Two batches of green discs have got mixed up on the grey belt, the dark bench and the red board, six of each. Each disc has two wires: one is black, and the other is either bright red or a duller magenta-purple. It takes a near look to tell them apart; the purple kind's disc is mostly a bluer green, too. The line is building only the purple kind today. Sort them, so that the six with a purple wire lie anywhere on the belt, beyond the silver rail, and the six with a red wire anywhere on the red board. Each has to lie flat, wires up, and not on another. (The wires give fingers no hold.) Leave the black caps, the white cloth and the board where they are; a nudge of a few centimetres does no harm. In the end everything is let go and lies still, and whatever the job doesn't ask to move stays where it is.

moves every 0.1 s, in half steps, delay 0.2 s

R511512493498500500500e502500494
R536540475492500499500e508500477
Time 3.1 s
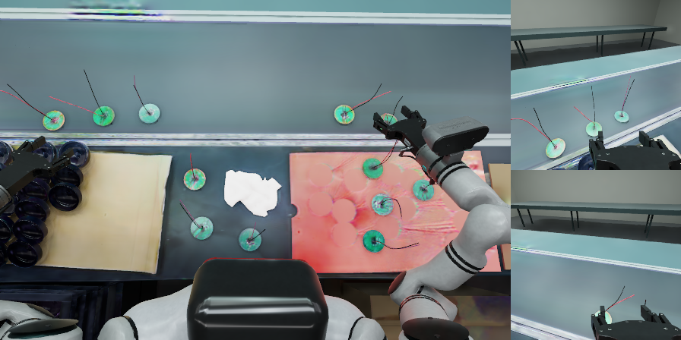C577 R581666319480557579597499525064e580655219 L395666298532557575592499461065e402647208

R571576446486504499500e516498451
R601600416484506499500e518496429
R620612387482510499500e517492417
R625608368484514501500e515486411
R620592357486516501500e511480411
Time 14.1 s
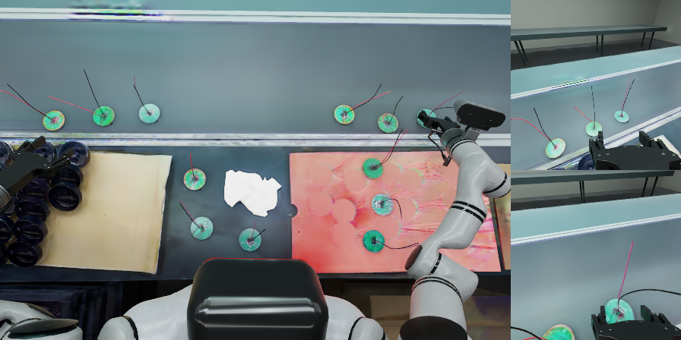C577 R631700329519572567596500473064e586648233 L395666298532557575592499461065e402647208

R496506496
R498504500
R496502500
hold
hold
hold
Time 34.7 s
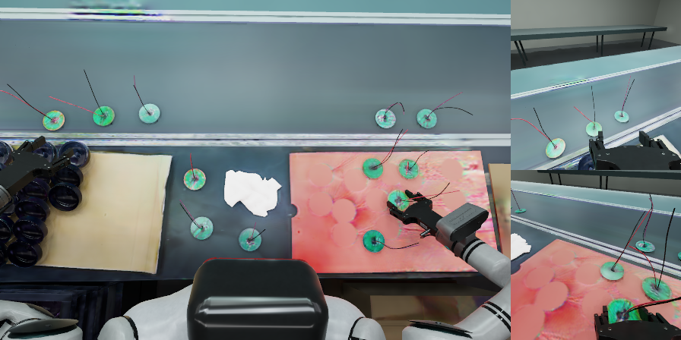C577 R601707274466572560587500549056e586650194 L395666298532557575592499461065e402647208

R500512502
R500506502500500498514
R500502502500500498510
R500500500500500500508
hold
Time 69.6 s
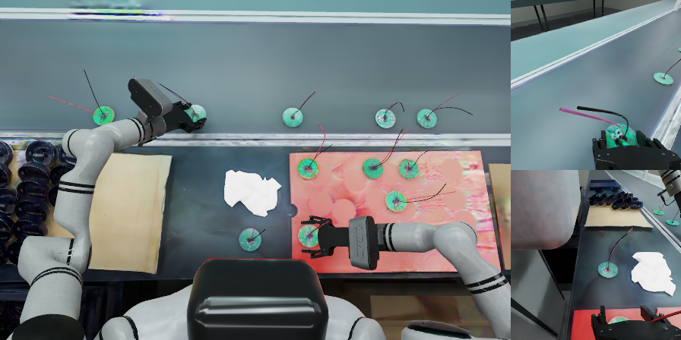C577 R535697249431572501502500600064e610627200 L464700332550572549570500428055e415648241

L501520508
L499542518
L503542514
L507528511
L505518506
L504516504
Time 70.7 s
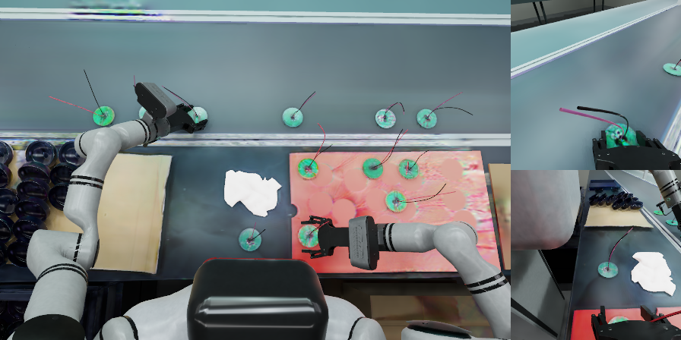C577 R535697249431572501502500600064e610627200 L464711335550572548570500429056e418648243

hold
hold
hold
hold
L495484492
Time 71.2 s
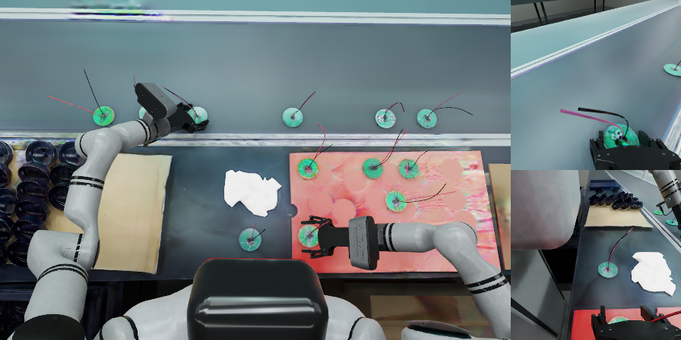C577 R535697249431572501502500600064e610627200 L464711335550572549570500429064e417648242

L487468487
L468450473
L455438462
L464462477e463490483
L483490493e482492497
L496502498
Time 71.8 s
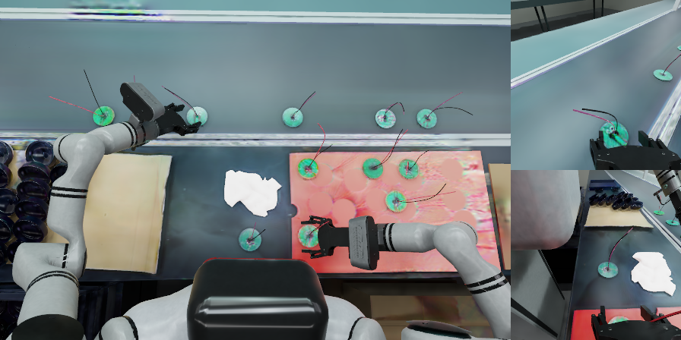C577 R535697249431572501502500600064e610627200 L459700329550572549570501428064e412648238

hold
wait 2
R488506499e496508504
R462522495496500498500e489524513
R427532490e478544526
R398528494e467554531
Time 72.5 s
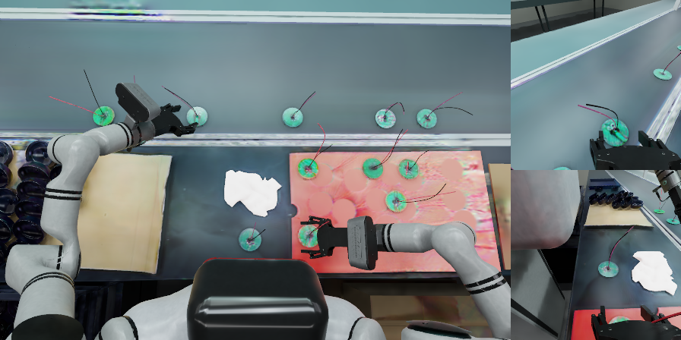C577 R530701248432573500503503600064e608630202 L458700329550572549570500428064e411648237

R386516499e463556535
R393500503508498505500e465548535
R425490504510496505500e474530522
R466492503504498502500e487514509
R490498503
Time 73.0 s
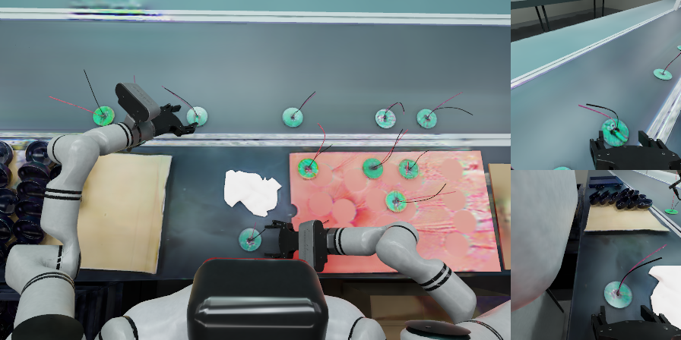C577 R509704247431573501502501600064e603639208 L458700329550572549570500429064e411648237

hold
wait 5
R494514502
R488528503
R480528502
R478524502
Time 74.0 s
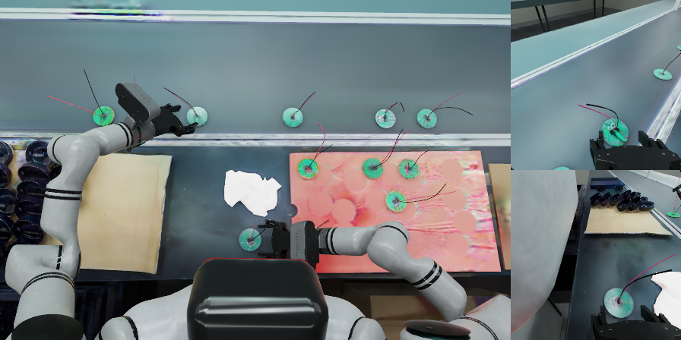C577 R507706247431573501501500600064e600642209 L458700329550572549570500429064e411648237

R474516502
R474510502
R472502502
R476500502
R484498501502500502468
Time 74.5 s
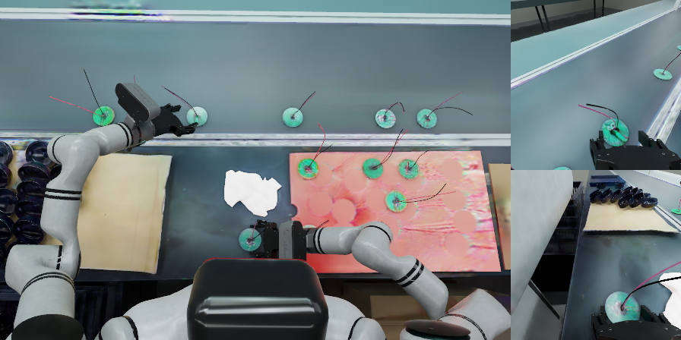C577 R501710247431572501502500600064e596646210 L458700329550572549570500429064e411648237

R494498500502500502468
R500500500500500500478
R500500498500500500478
R500500498500500500478
R500488500
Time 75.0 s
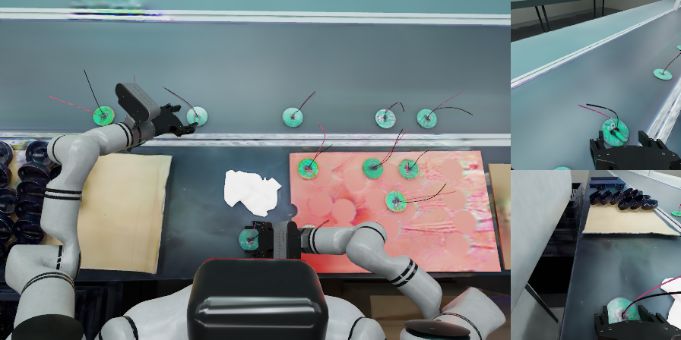C577 R499710247430572501502500600056e595647210 L458700329550572549570500429064e411648237

R502476502
R505462506500502500490
R507452509500504500490
R511438515500506500490
R514428519500508498490
R511456511
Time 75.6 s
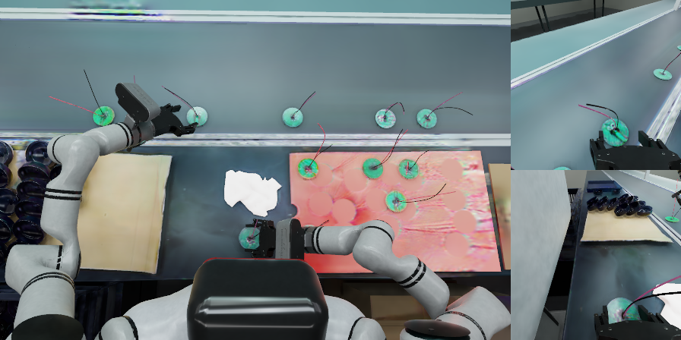C577 R500700249430571503505501600056e597645212 L458700329550572549570500429064e411648237

R504488500
R502502498
hold
hold
R505504514500502500490e502498502
